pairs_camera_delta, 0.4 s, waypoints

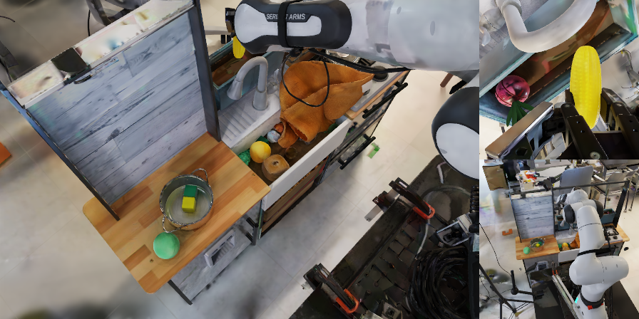R 3 -306 945, -36 10 93, -93 -1 -36, 32. Camera 944, 0 -45 -89

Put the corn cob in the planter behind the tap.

position x=-1 y=+5 z=+12 rotation rx=+0.0 ry=+0.1 rz=+0.0 grip=-32
